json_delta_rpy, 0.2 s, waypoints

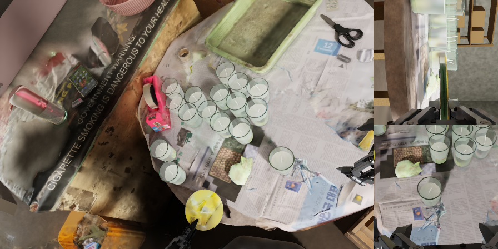R 348 -252 284, 23 43 -87, 89 -46 0, 90. L 194 129 53, 88 -48 -6, 5 -3 100, 10. Camera 160 -177 851, 37 40 -84, 13 -91 -38

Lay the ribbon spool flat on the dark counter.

{"right": {"position": {"x": -0.2, "y": 0.1, "z": 0.2}, "rotation": {"roll": 0.1, "pitch": 0.2, "yaw": 0.0}}, "left": {"position": {"x": 12.3, "y": 66.8, "z": 69.2}, "rotation": {"roll": 5.7, "pitch": -0.2, "yaw": 6.9}, "grip": 0.00}}
